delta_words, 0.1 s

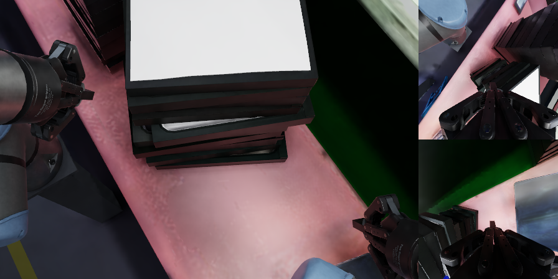R 243 630 70, -16 92 37, 13 39 -91, 0. L -183 501 240, 18 90 39, 30 -43 85, 0. Camera 831, 0 95 32, 100 0 0

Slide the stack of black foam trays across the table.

R left 3 down 11 away 10 tipleft 1 L left 1 down 15 near 2 ccw 3 tipright 1 open 1
